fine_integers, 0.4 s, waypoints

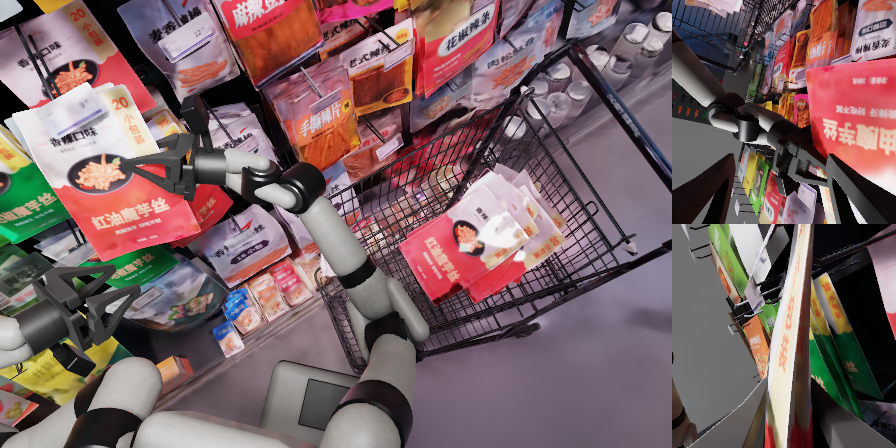R 386 229 1329, -19 93 30, 84 31 -45, 23. L 209 202 1304, 73 -45 -51, 38 89 -23, 60. Camera 116 -202 1954, 32 17 -93, 19 -98 -11
38599,22910,132912,-10440,-7831,-7577,2263,20859,20187,130439,2981,21288,-4818,5989

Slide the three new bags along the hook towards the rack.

39179,23839,132689,-10395,-7852,-7718,1632,20868,20190,130438,2976,21290,-4821,5984
